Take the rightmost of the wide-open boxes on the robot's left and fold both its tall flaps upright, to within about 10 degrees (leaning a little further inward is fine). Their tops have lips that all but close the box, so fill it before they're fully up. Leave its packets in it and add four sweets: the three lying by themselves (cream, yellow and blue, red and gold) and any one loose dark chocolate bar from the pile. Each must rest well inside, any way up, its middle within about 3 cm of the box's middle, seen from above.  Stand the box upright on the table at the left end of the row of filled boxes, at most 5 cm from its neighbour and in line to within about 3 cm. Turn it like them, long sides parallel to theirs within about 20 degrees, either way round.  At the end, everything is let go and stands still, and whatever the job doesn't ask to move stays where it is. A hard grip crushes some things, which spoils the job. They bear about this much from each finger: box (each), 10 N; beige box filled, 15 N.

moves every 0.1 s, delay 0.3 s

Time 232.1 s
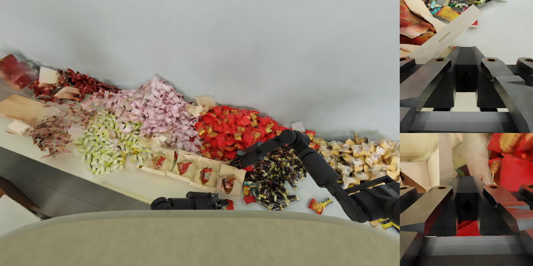C550 R539705363455588514530499596000e602622285 L527707315573565523530499405000e411638250 E500550

R497496489 L503494509
R498497491 L503496508
R499499495 L501498504
hold
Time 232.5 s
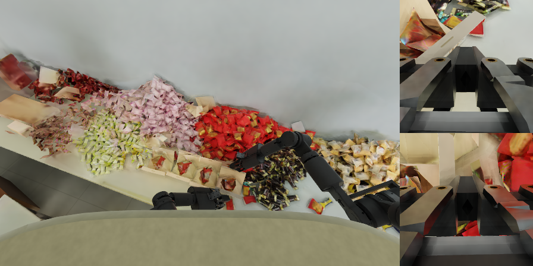C550 R537703358455588514530500595000e605624282 L529703319573564523530500405000e412638253 E500550

hold
hold
R502494501 L498497494
R504488501 L495493488
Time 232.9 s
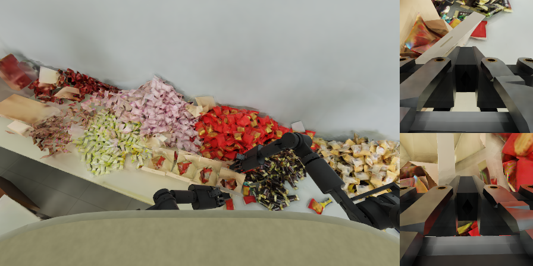C550 R537702356455588514530500596000e606624280 L529703320573564523530500405000e412637254 E500550

R514478500499501499514 L481485487
R523468499499501499505 L469479488
R538478491498506498507 L464476492500498500500
R549490484496511496500 L460476496
R553498480496511495508 L461478496
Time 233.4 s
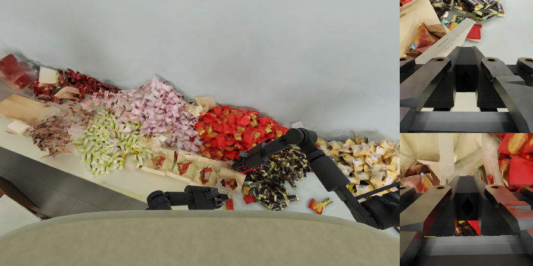C550 R541695356456589513530501595003e610623280 L524696317573564523530500405000e407639250 E500550

R555502479496511496508 L462478496500499500500e477501484
R555503478496511496512 L472484498e487501484
R555503478496511495508 L483489498500499500500
R555503478496511496512 L491495499
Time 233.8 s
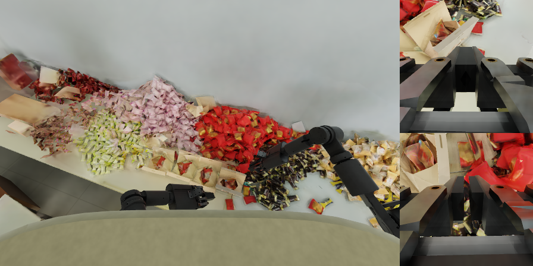C550 R561690350463592515545503589007e623622274 L508685315573564525532500405000e395640245 E500550

R555503478496511496508 L498499500
R554503477496512495511
R554502477496512495508
R553503478496511496512
